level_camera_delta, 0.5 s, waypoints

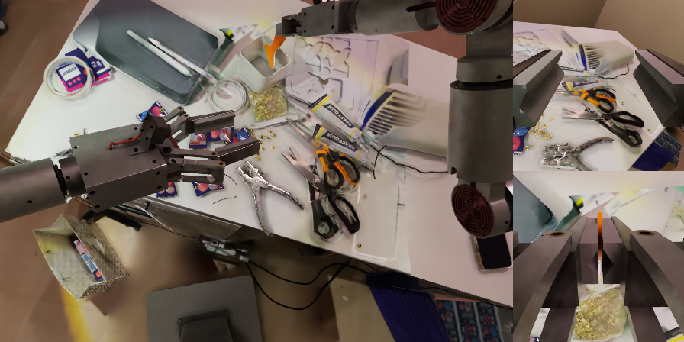R 133 484 410, -29 81 52, 94 15 29, 2. L 42 401 164, 88 25 40, 47 -43 -77, 53. Camera 640, 15 95 26, 99 -16 0

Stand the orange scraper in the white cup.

R499532498499499500498 L500500500500500500502
